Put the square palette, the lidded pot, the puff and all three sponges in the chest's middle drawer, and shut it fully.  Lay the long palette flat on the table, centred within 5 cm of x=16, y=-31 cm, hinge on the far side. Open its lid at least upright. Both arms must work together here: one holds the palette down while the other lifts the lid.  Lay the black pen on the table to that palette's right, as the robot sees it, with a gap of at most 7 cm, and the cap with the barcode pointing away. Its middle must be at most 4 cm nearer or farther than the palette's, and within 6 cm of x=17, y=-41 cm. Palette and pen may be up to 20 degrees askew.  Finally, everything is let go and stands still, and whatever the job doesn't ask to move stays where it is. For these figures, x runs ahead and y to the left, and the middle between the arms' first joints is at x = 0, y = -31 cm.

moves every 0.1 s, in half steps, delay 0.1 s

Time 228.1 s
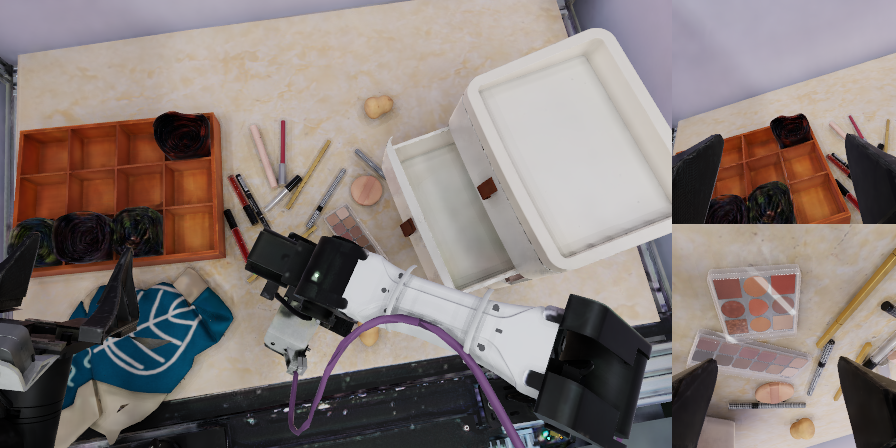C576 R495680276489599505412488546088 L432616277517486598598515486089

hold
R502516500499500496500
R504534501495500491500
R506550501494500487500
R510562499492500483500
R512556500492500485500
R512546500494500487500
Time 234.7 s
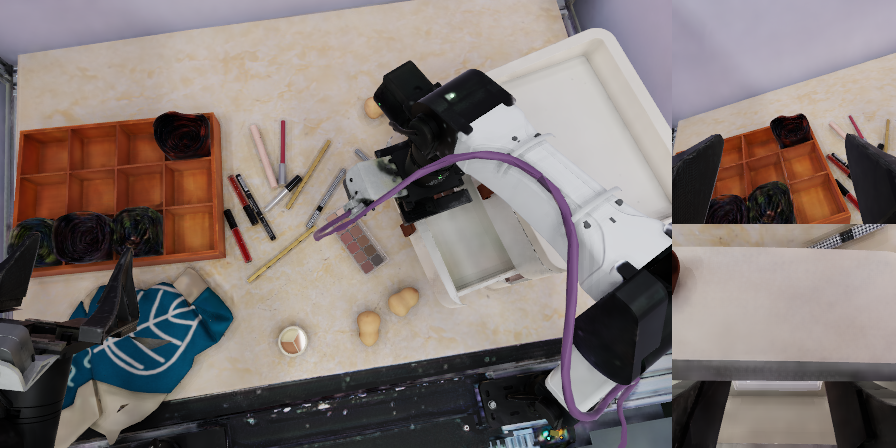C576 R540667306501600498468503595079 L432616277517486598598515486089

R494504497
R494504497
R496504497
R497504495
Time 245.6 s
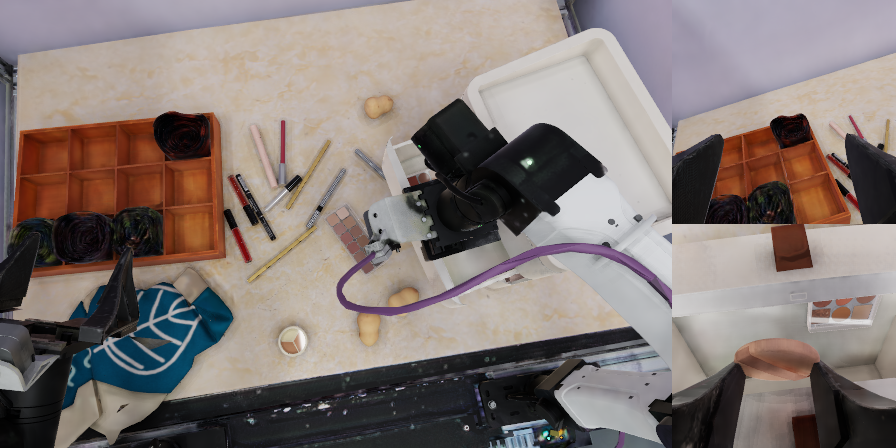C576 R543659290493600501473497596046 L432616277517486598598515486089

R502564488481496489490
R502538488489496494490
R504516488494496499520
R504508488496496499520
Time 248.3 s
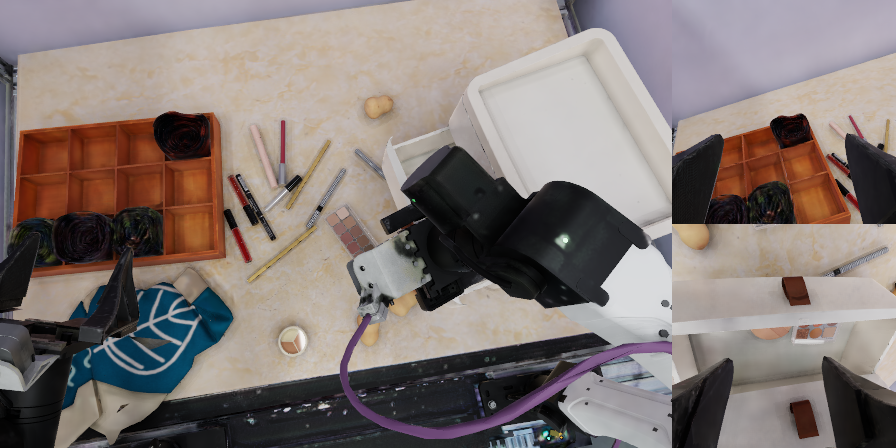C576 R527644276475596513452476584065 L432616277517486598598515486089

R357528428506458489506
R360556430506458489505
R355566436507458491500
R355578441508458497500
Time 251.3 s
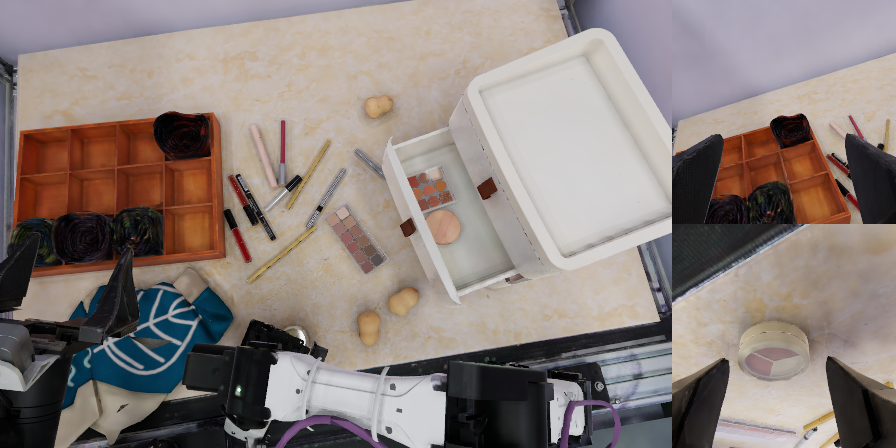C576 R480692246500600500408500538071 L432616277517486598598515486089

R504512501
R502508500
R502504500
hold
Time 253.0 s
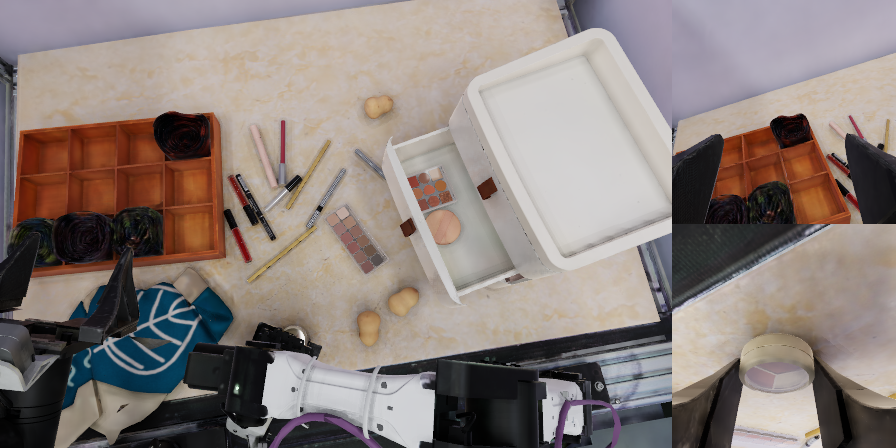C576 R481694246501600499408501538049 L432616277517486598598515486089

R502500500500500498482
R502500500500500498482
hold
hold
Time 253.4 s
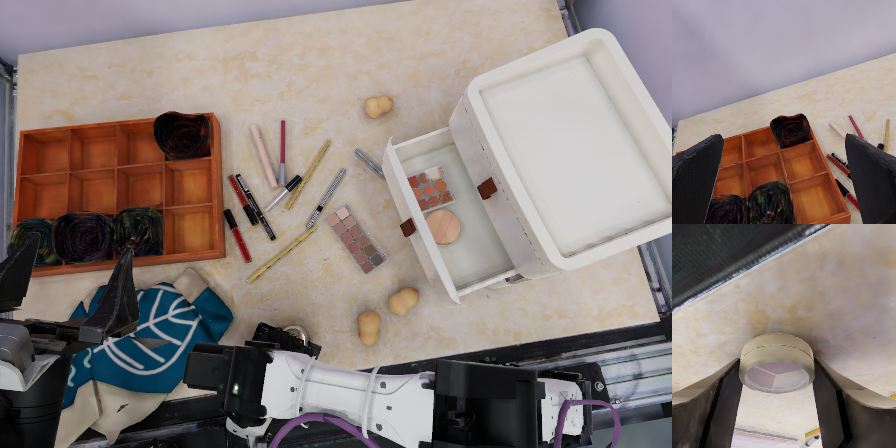C576 R481694246502600499408502538049 L432616277517486598598515486089

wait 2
R500474500501500506490
R500450502500500512490
R500408502503500523490
R498368502503500535490
R525342522505510537490
R554338544506518533490
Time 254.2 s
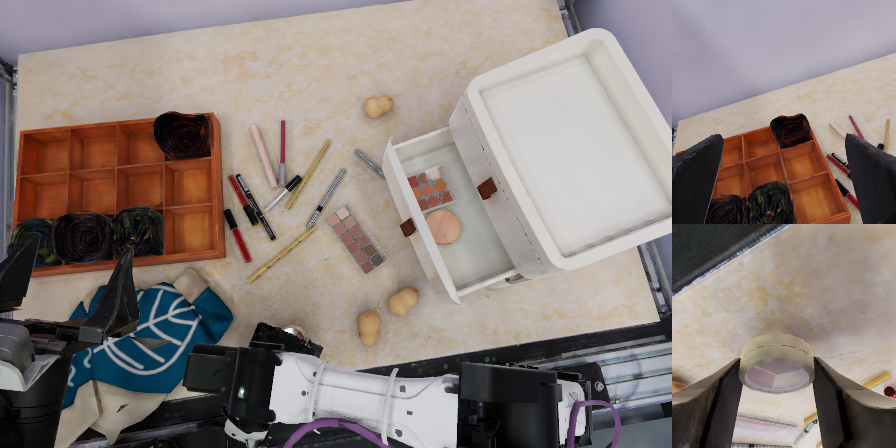C576 R480682246492600501408492539049 L432616277517486598598515486089

R596366568503530521490
R627394592503542508490
R644412601500548502490
R648416597500548500490
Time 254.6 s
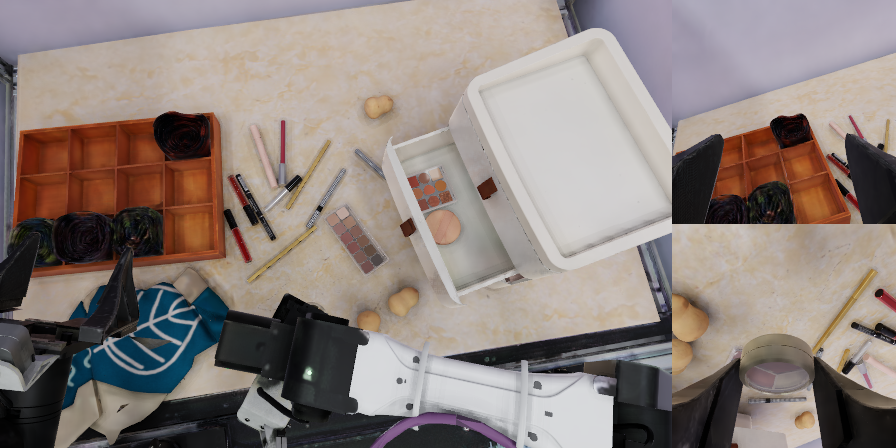C576 R495663259485599504417485553049 L432616277517486598598515486089

R647414593500546500490
R647412589500546500490
R643418589500546500490
R634418593502544502490
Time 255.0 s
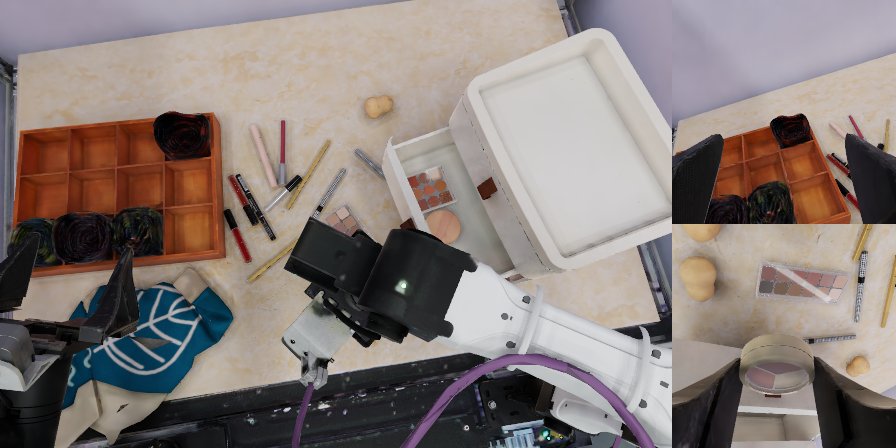C576 R517652275489599507433487573049 L432616277517486598598515486089

R615430605505542505490
R601446613505542507490
R575482617505538505490
R547516624503536505490
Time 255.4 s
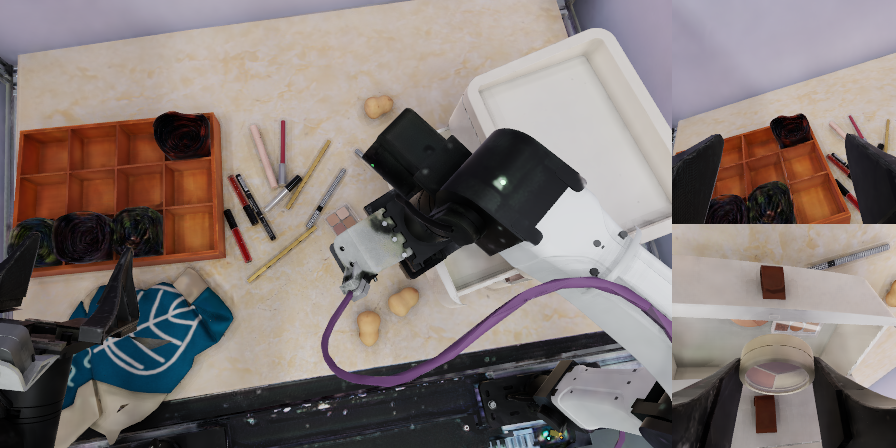C576 R534643293490599512455485588049 L432616277517486598598515486089

R522554606496528499490
R508570590494522497490
R498568558492512497490
R493562535492506497490
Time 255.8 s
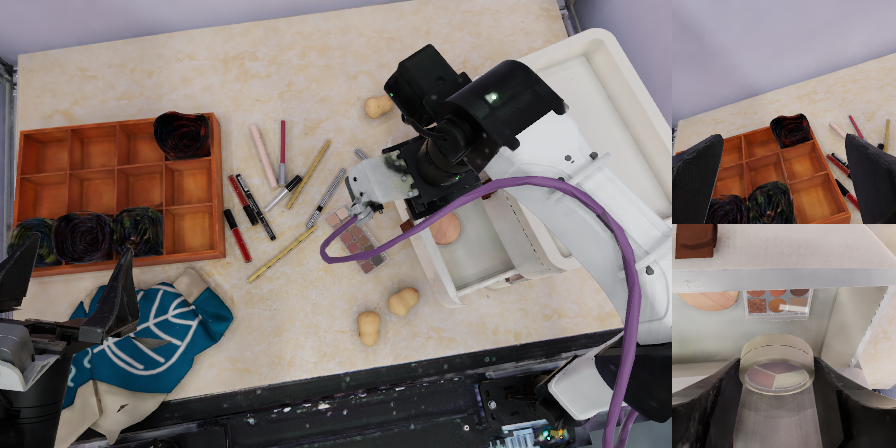C576 R539655306498600505466495594049 L432616277517486598598515486089

R491560519490504497490
R492562515489504494490
R494544513494504497490
R494524513
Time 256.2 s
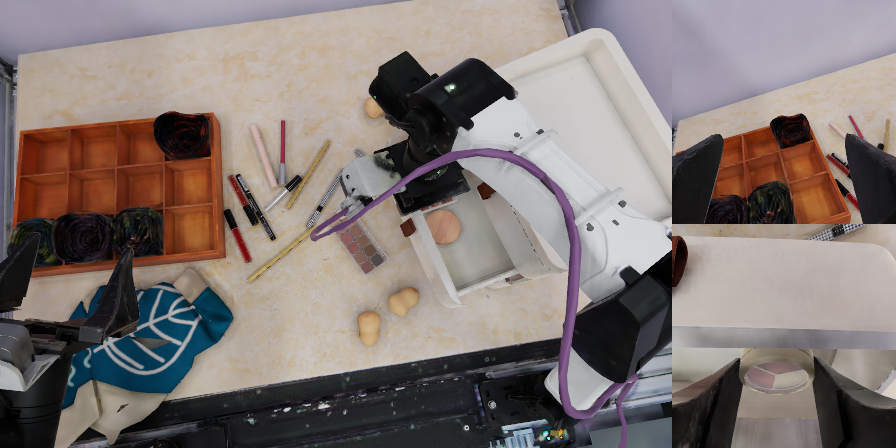C576 R538666307504600496466505594049 L432616277517486598598515486089

R496500514505504505514
R496490512507504507514
R496490512507504507512
R496490512507504507500
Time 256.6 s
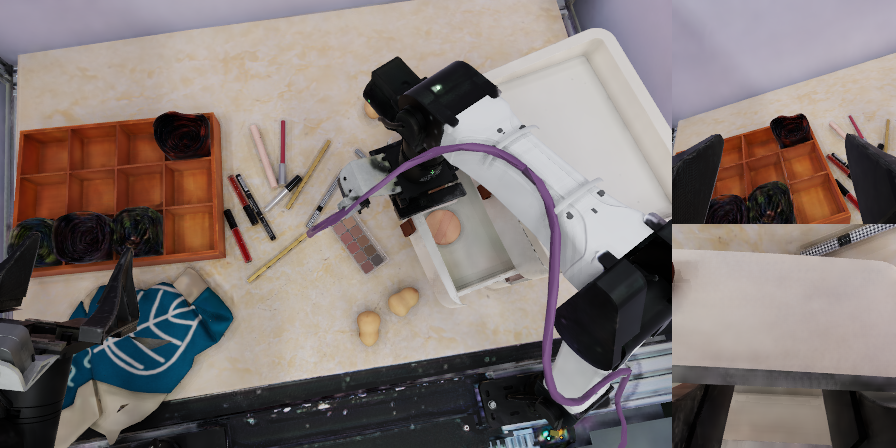C576 R538667307504600496466506594061 L432616277517486598598515486089

R497490510507504507500
R497490506505502505500
R498490502
R498490498
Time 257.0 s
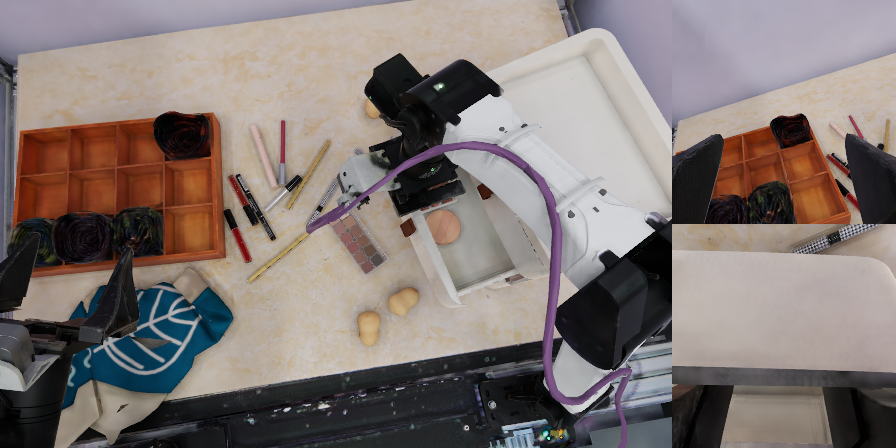C576 R538667309503600497467503594061 L432616277517486598598515486089

R498490498
R500492498
R501496496
R501502496
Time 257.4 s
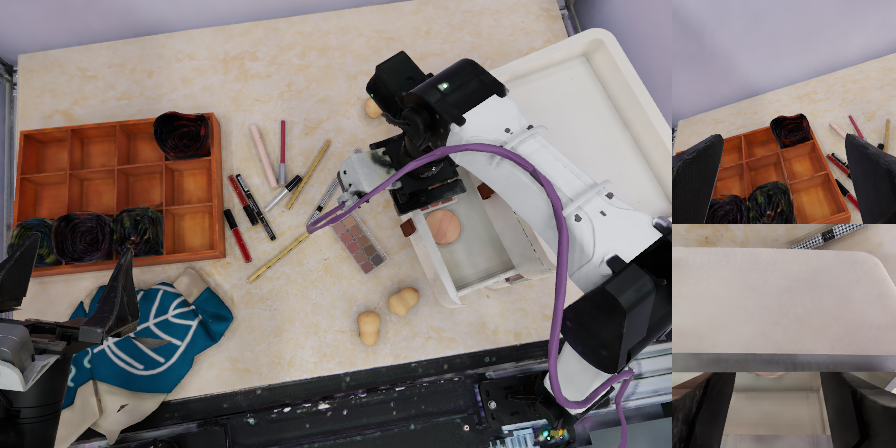C576 R538665309501600499467501594061 L432616277517486598598515486089

R501504496
R501504496
R501504496
R503504496
R503504496
R503504496
R503504496
R503504496
R500458498511500508500
R500410500524500515500
R491366491535496523500
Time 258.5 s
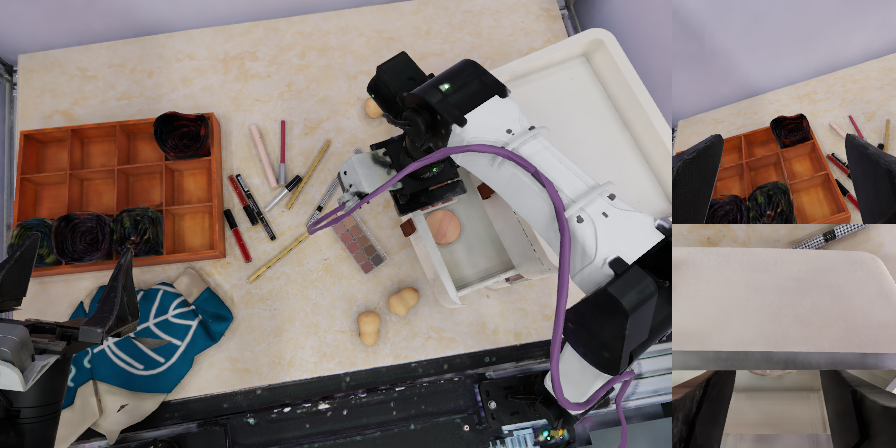C576 R538663308500600501467499594061 L432616277517486598598515486089

R484340484543490528500
R456366435531470523500
R430402395518452513500
R406456360508434503500
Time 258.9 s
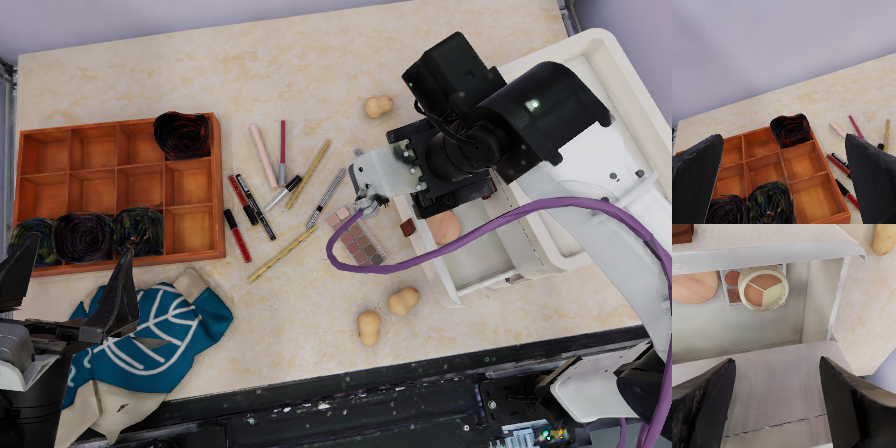C576 R535640302485597520462476589061 L432616277517486598598515486089

R405498343503426496500
R417550353503426492500
R423578368507426495500
R424606393510430501500
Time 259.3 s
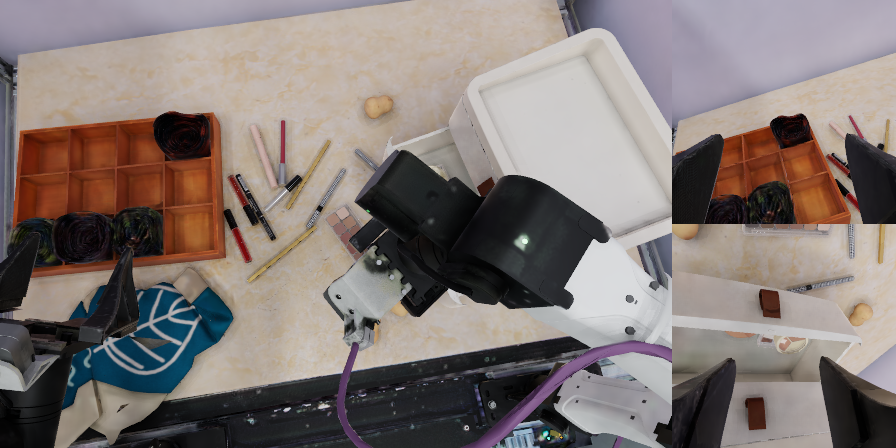C576 R523644275482598511430479568061 L432616277517486598598515486089

R418618410511432506500
R412624423513434510500
R405624426512436514500
R416616448507450505500
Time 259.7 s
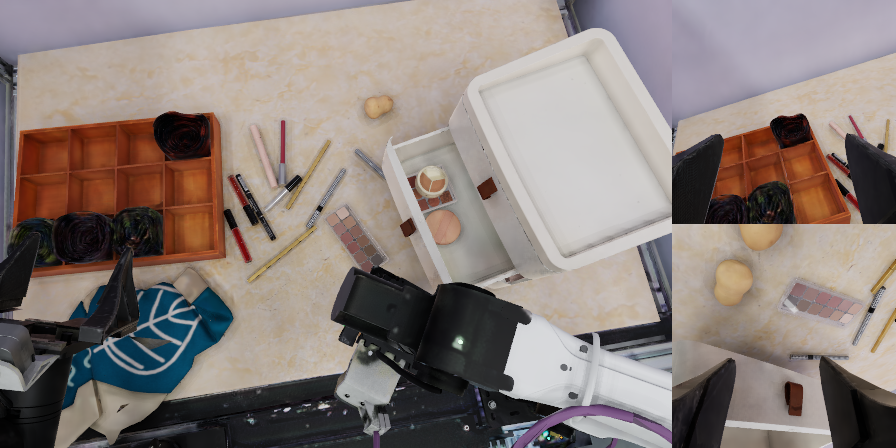C576 R517665258484598506410483541061 L432616277517486598598515486089

R429610470503464496500
R443574492501480496500
R462550499500488498500
R476520501502492502500
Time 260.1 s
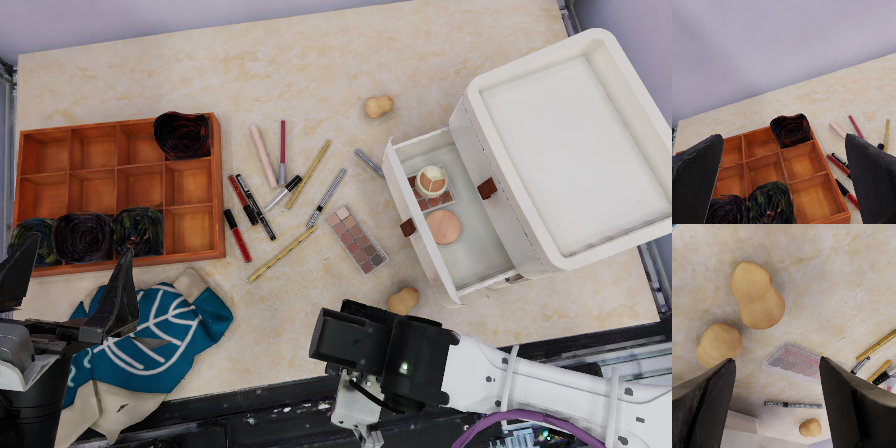C576 R511678254486599504405486529061 L432616277517486598598515486089

R480508499501494504500
R484508498
R486510498
R488510496
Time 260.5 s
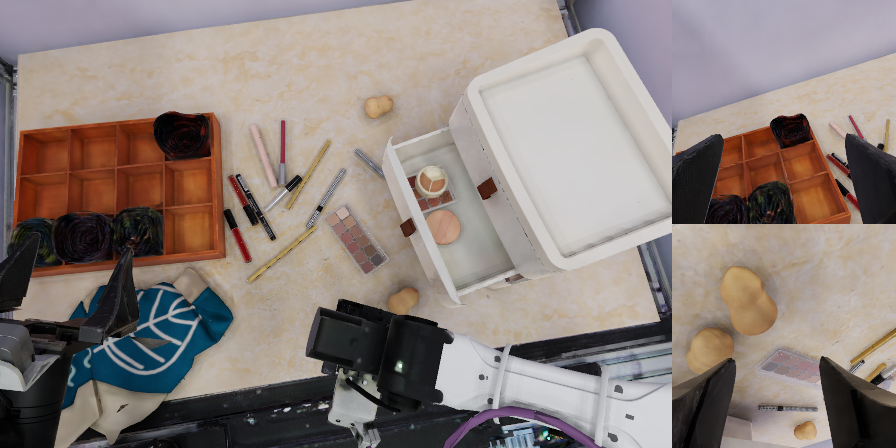C576 R509678255484599504405483528061 L432616277517486598598515486089

R492510497
R497508495
R498504498
hold
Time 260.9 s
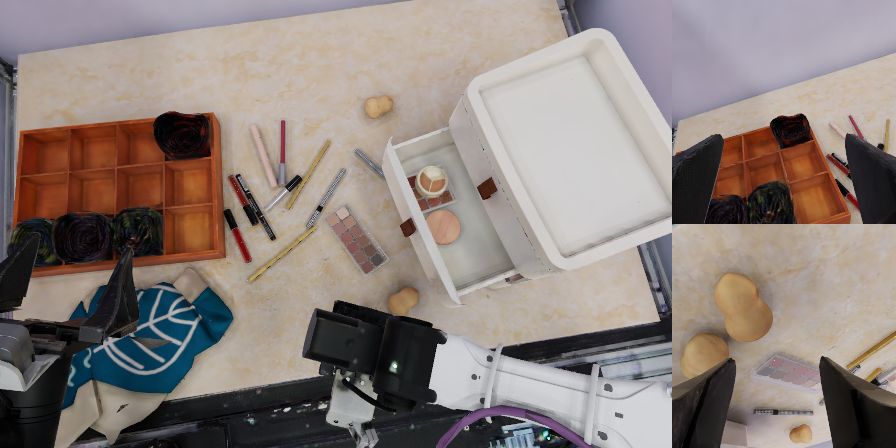C576 R509679254484599504405483526061 L432616277517486598598515486089

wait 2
R508522497499500490500
R515544496497500481500
R519560495495500477500
R523562495493502475500
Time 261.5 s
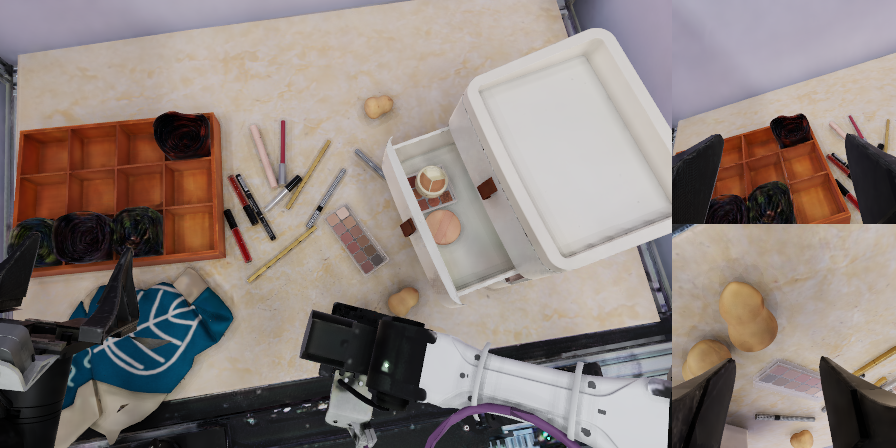C576 R510684253491600502404491526061 L432616277517486598598515486089

R521546497497502481500
R518538499496502483500
R514524500497502490500
R514518500499502492500
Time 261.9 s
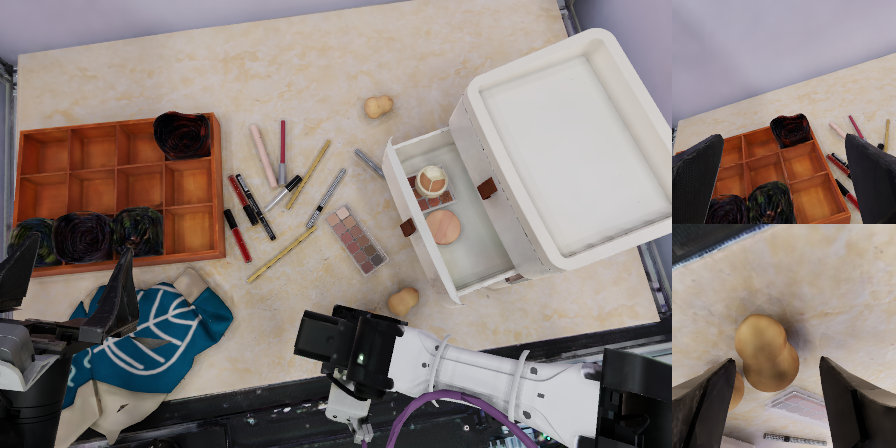C576 R512691252499600499403500526061 L432616277517486598598515486089

R510508501
R508504501
R510502501
R510502501
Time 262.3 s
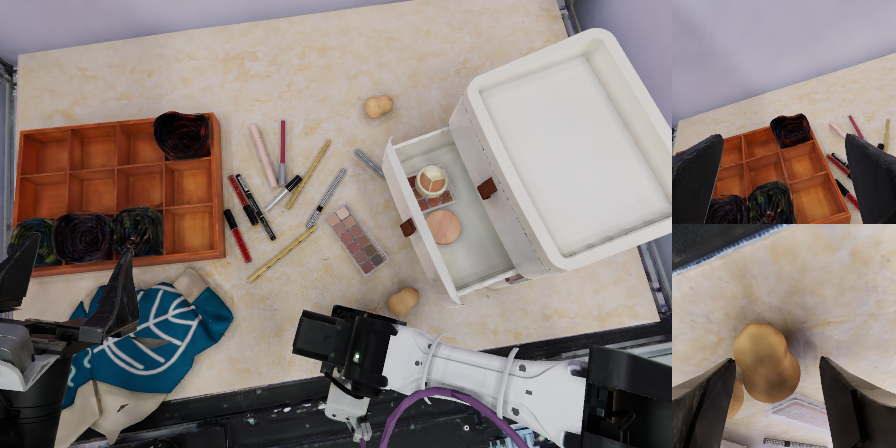C576 R512692252500600499403500526061 L432616277517486598598515486089

R510502501
R510502501
R510502501
R510502501
R508502501
R506500503
R506500503
R506500503
R504500501
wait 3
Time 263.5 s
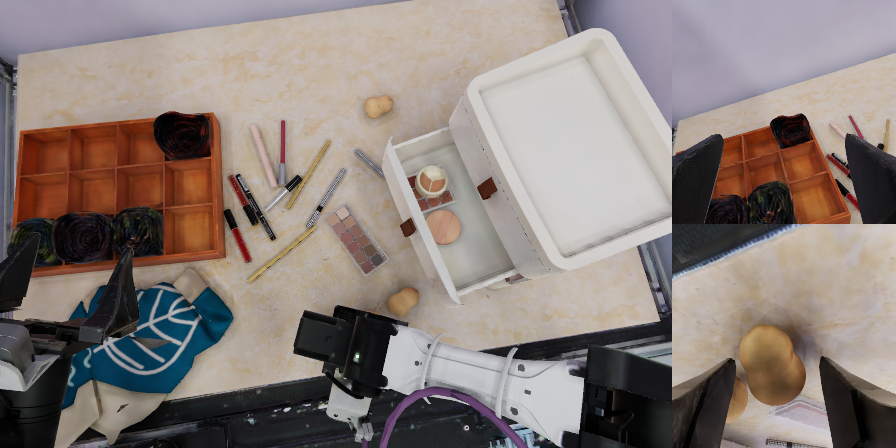C576 R513692252501600499403501526061 L432616277517486598598515486089

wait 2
R500500500500500500460
R500500500500500500460
R500500500500500500461
R500500500500500500483
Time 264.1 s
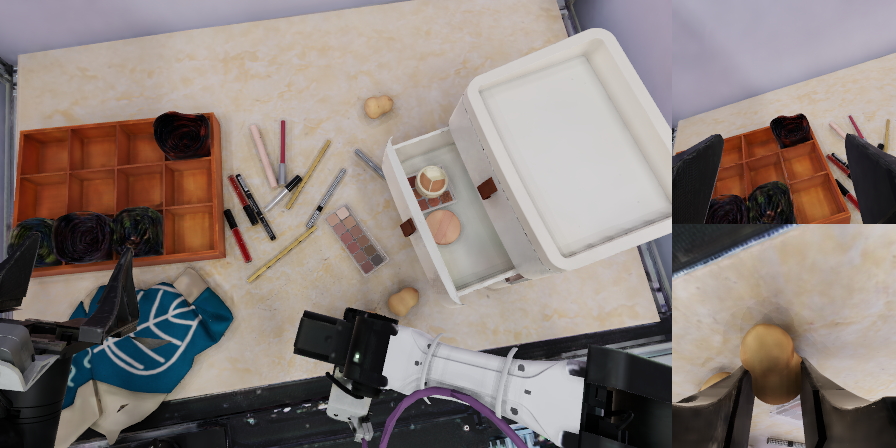C576 R513692252501600499403501526029 L432616277517486598598515486089

R500500500500500500483
R500500500500500500483
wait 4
R496474501503500508490
R492448503505500519490
R483404508509502534490
R472362512513504548490
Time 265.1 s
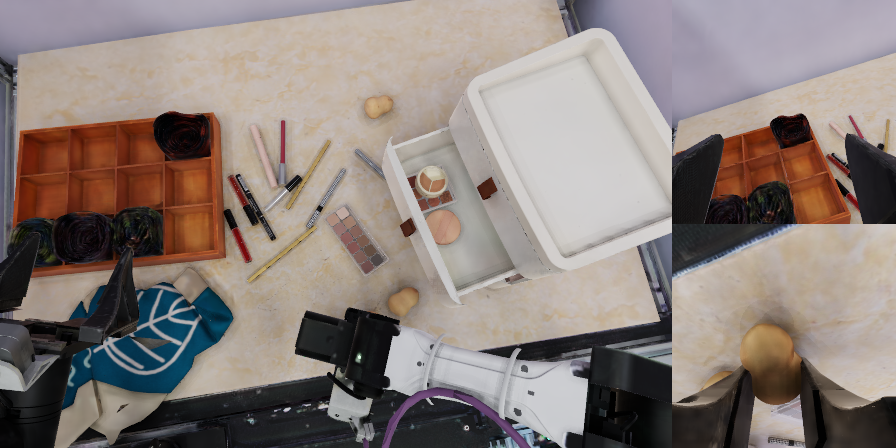C576 R513690252498600500403498526029 L432616277517486598598515486089

R497330524514524546490
R530322528509542536490
R564320535505560525490
R579316543501572520490
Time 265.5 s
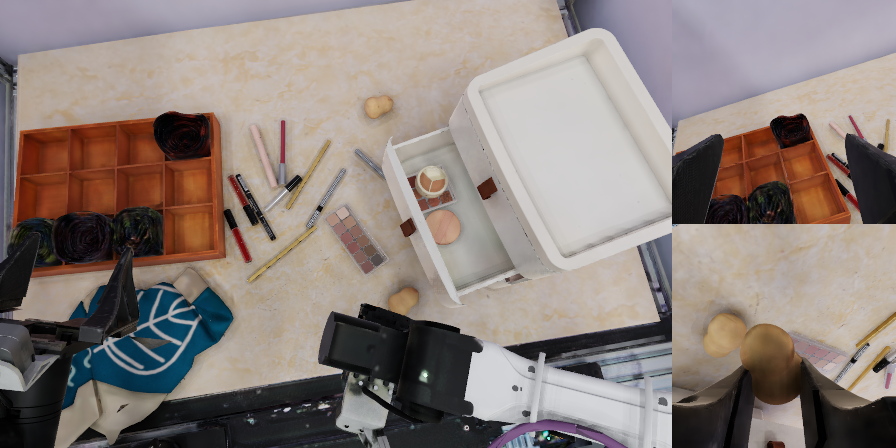C576 R515666255481598507410479538029 L432616277517486598598515486089

R598328550500580518490
R614344552498584516490
R626398564496584514490
R631442573496582514490
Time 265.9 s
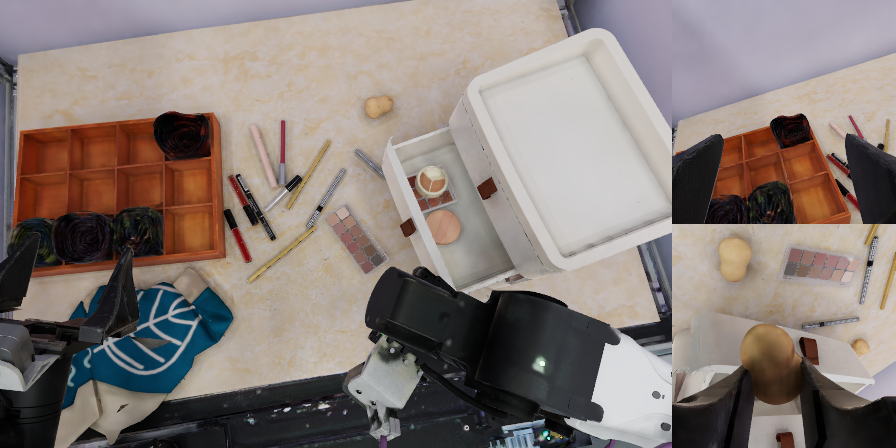C576 R529644264477596516434473570029 L432616277517486598598515486089

R621494577496574512490
R602524577497564510490
R558554546490538501490
R518566529484518496490
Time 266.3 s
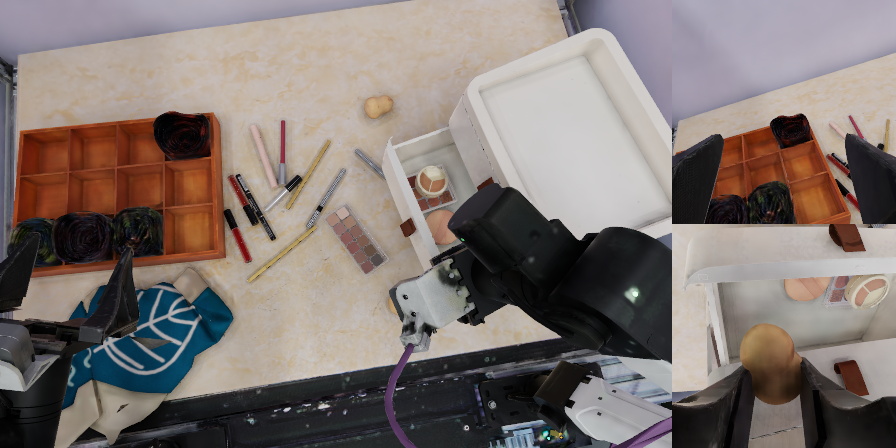C576 R551647276487597519466478591029 L432616277517486598598515486089

R486570516479502493490
R478576513475500489490
R481576509475498489490
R487574508476500487490
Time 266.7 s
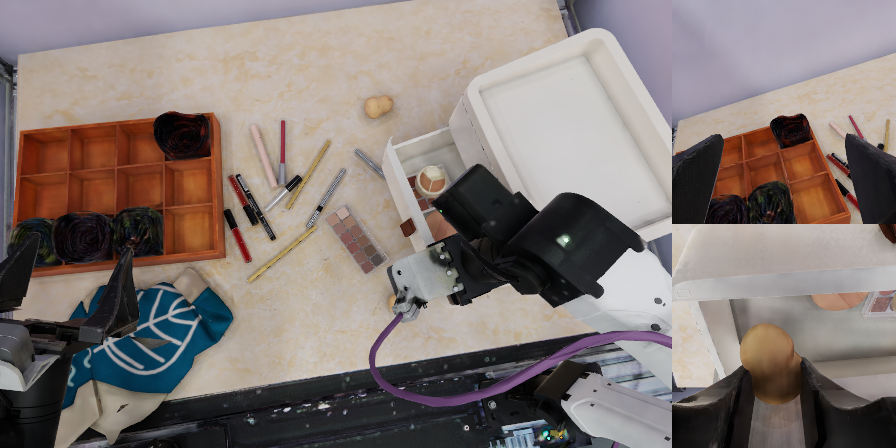C576 R550659276498600504465496594029 L432616277517486598598515486089

R487548506485500494490
R487524508494500501490
R489504509501500508523
R489496507505500511523
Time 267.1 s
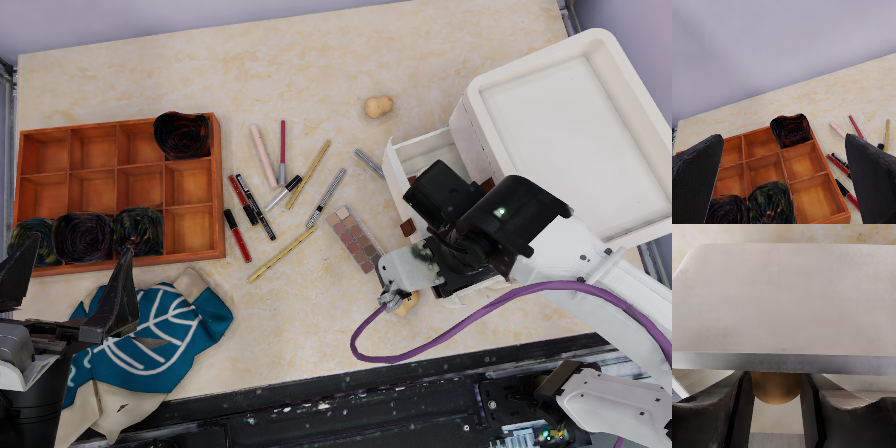C576 R550666276505600497465505594031 L432616277517486598598515486089

R489496507503500508520
R489496507503500508500
R491494507503500508500
R493494507503500506500
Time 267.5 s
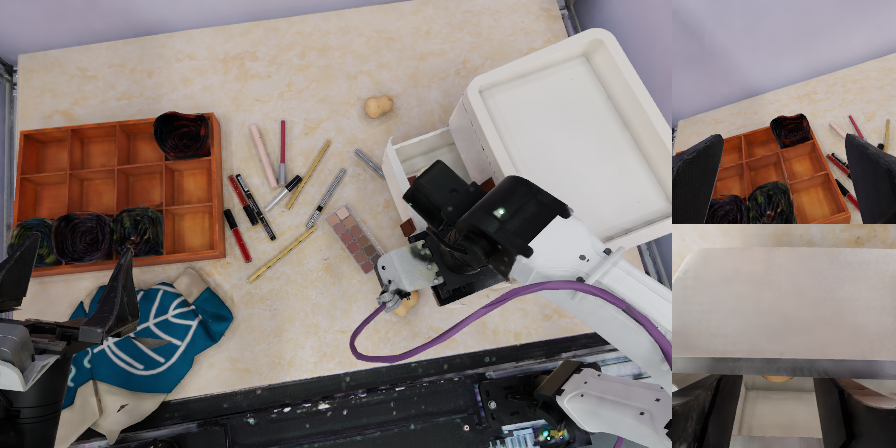C576 R549666276503600497465504594051 L432616277517486598598515486089

R495492505503500506500
R497492504
R498492502
R500496502
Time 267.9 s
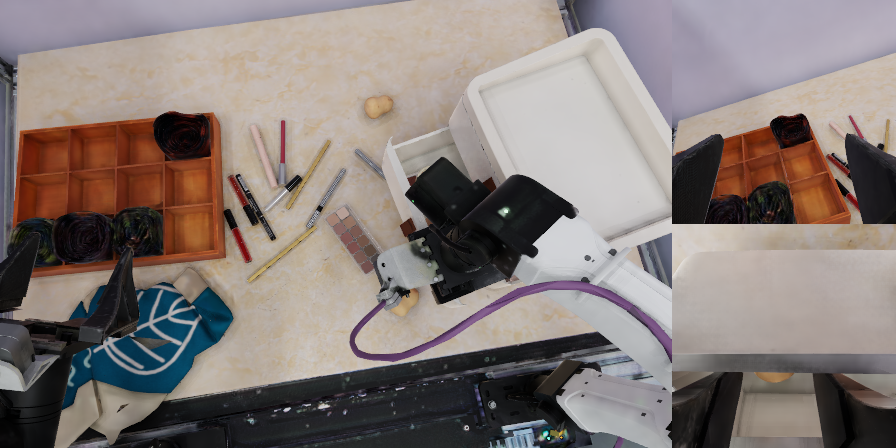C576 R549666277500600498466502594051 L432616277517486598598515486089

hold
hold
hold
R500466502513500510500
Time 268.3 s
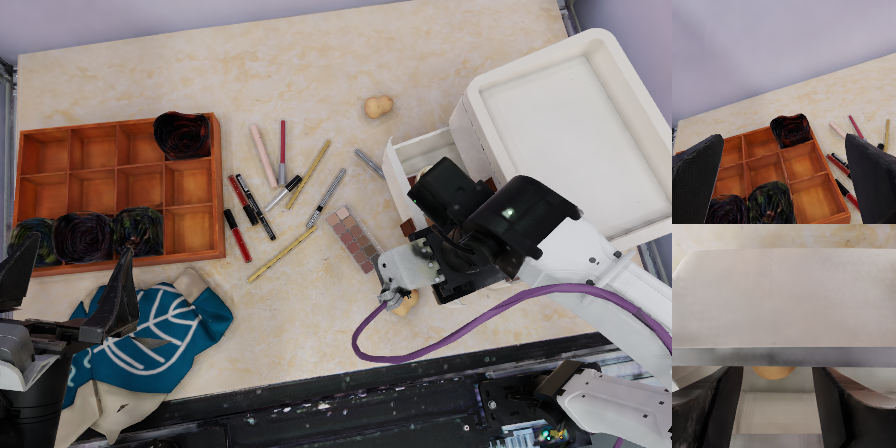C576 R549665277500600498465502594051 L432616277517486598598515486089

R497430504526500520500
R495396503538500530500
R495380503544500534500
R454398482539486536500
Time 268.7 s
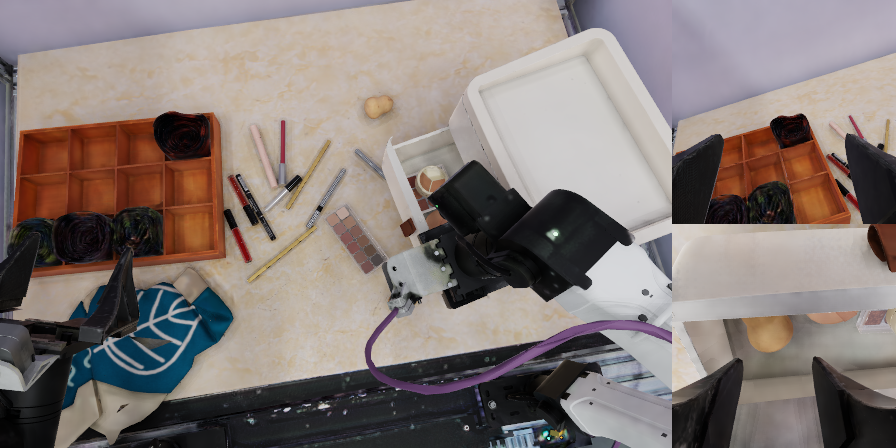C576 R549654277487598513466483593051 L432616277517486598598515486089

R415420458534472535500
R366466435522454529500
R340502429513450524500
R348554430502458512508
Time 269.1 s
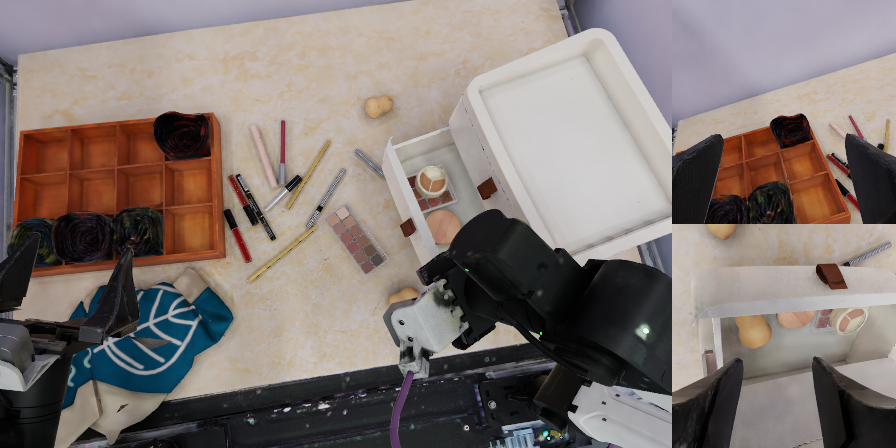C576 R534644267467592521450464579051 L432616277517486598598515486089

R360596432495466503508
R419638473489498492507
R470656512486524486500
R502650533485534478500
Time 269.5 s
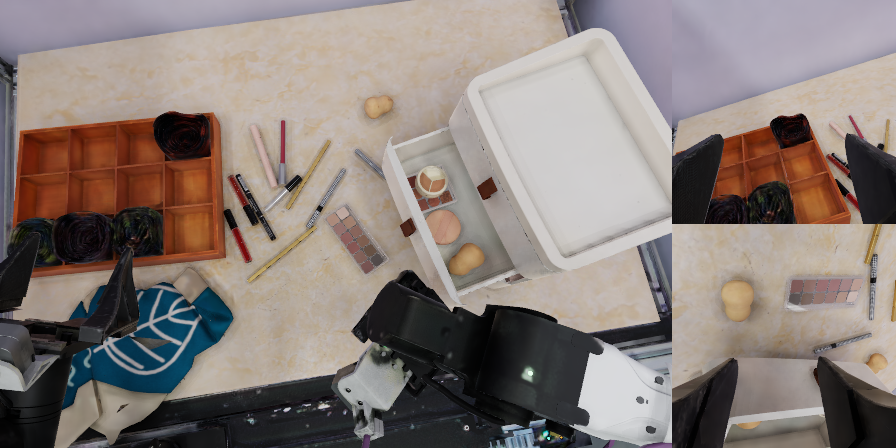C576 R521662258470595511438472573059 L432616277517486598598515486089

R507638535486532472500
R495590522490520483500
R492552511497512492500
R495520505502508498500
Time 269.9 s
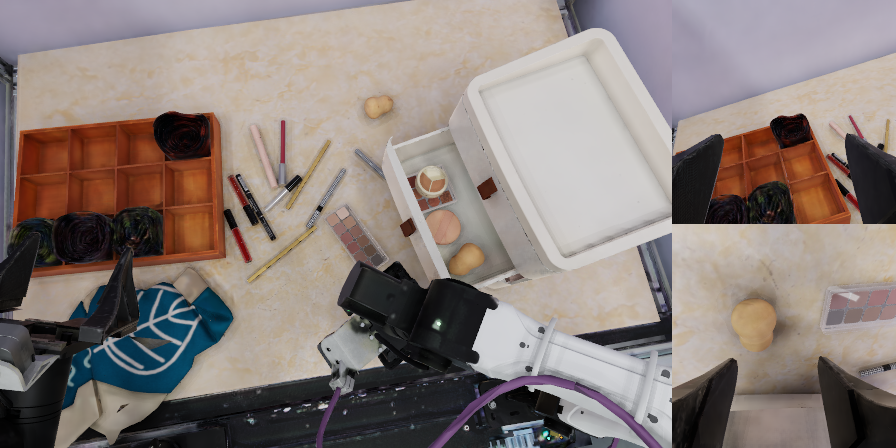C576 R522678262483598506444485581059 L432616277517486598598515486089

R497508506502506500500
R499510504502506498500
R502510502502506498500
R502510502502506498500
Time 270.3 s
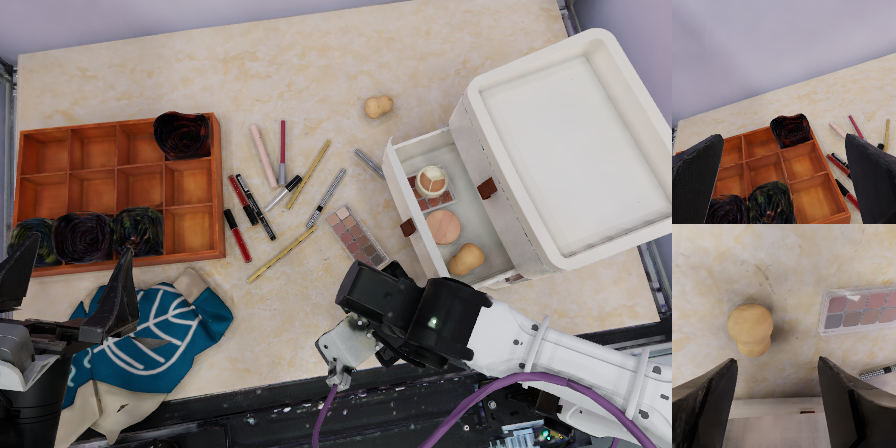C576 R521678263482598507445484582059 L432616277517486598598515486089

R504510501
R504508499
R502506498
R502504498
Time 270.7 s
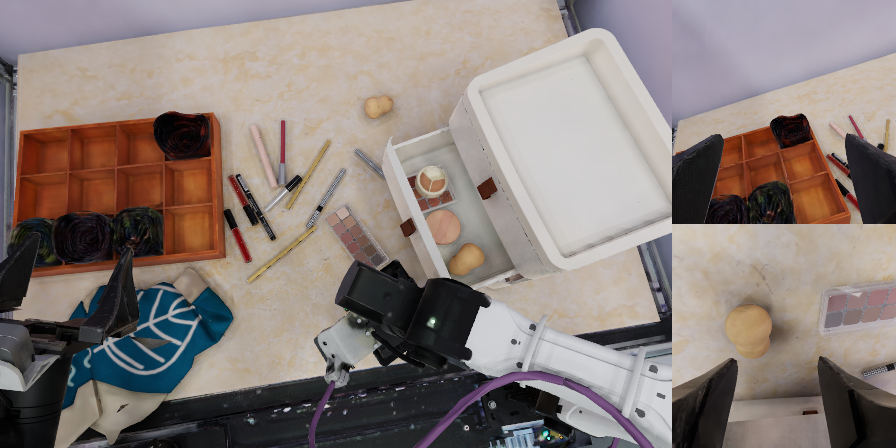C576 R522679263482598509447483583059 L432616277517486598598515486089

hold
hold
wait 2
R503522494493498491500
R506544489490498483500
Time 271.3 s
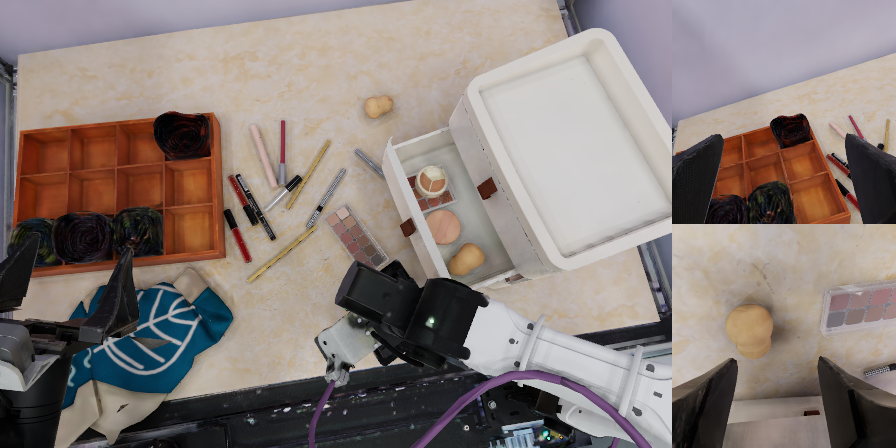C576 R522679263483598508447484583059 L432616277517486598598515486089

R512558486487498476500
R514558486487500476500
R510542487490500483500
R507532491492500487500
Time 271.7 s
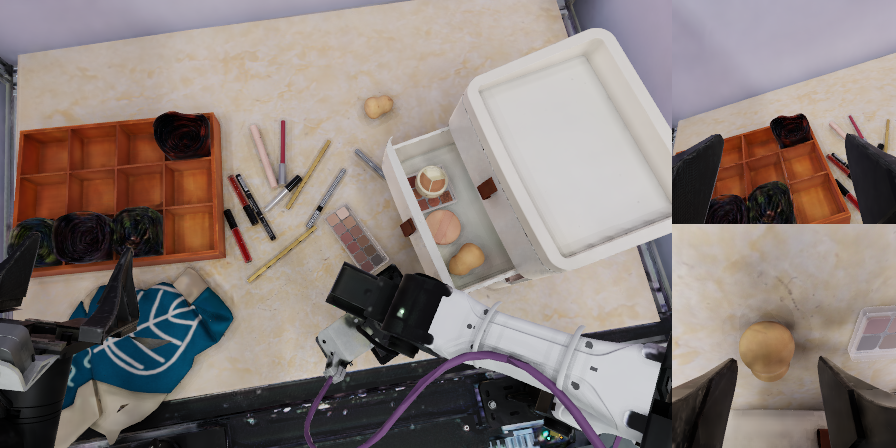C576 R525689261497600501446497584059 L432616277517486598598515486089

R503520492493498491500
R501512494495498493500
R497504495
R494498497
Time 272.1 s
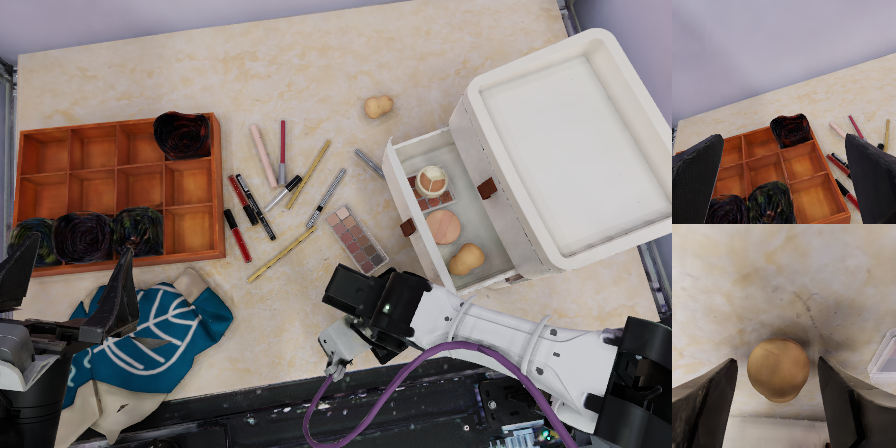C576 R527693260502600499446502584059 L432616277517486598598515486089

R492494499
R492494499
R492494499
R490494501
R492494501
R492494501
R494494499
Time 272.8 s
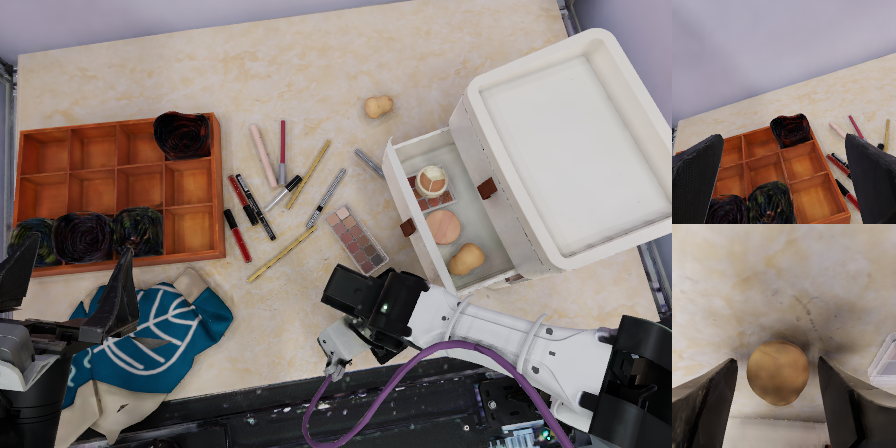C576 R526693261502600499446502584059 L432616277517486598598515486089

R496496497
hold
hold
hold
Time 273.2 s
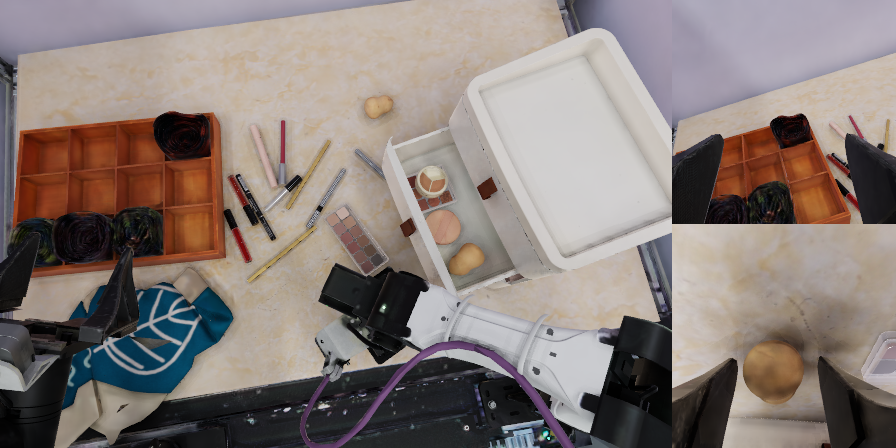C576 R525692261501600499445502584059 L432616277517486598598515486089

hold
hold
hold
hold
R500500502502500500460
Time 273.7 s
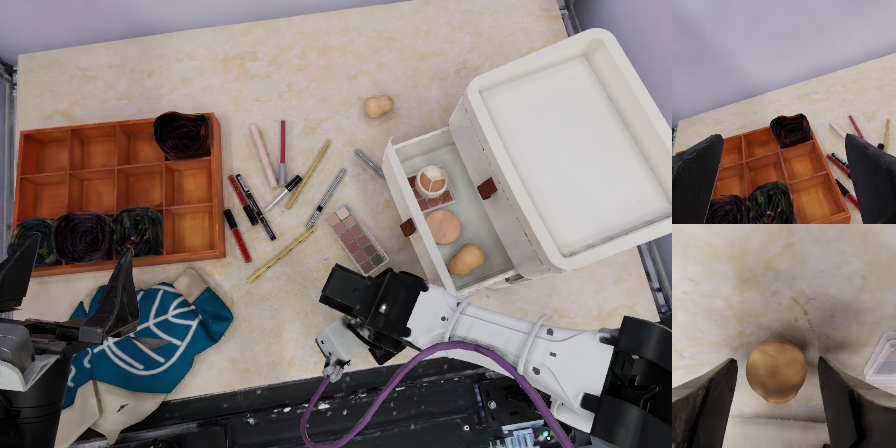C576 R526692260502600498445502584059 L432616277517486598598515486089

R500500502502500500460
R500500502502500500463
R500500502502500500482
R500500502502500500482
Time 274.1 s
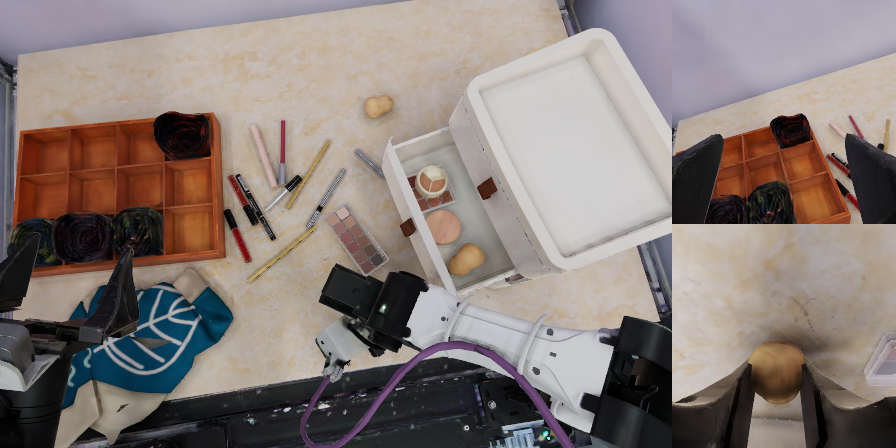C576 R526692260502600498445502584030 L432616277517486598598515486089

R500500502502500500482
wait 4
R497476504505500511490
R495452505509502519490
R489414507515502534490
R487388508520502543490
R489380507522500545490
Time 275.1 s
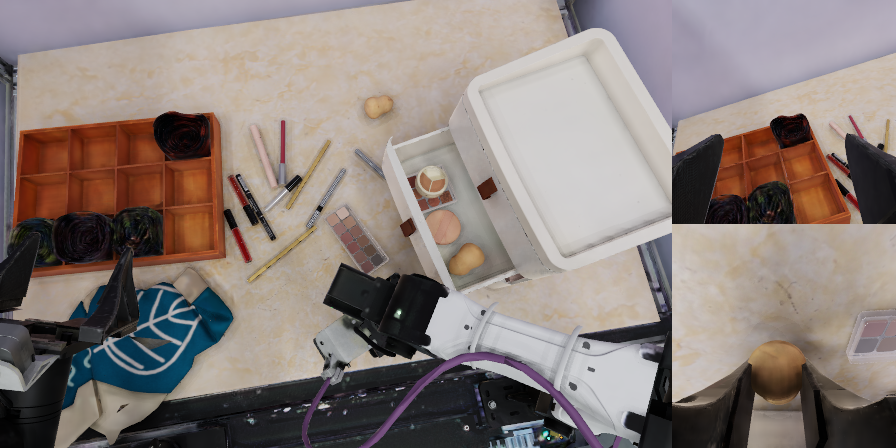C576 R522682262487599506446488583030 L432616277517486598598515486089

R493384505522500543490
R512378504514504528490
R525364508510510517490
R546346518504518501490
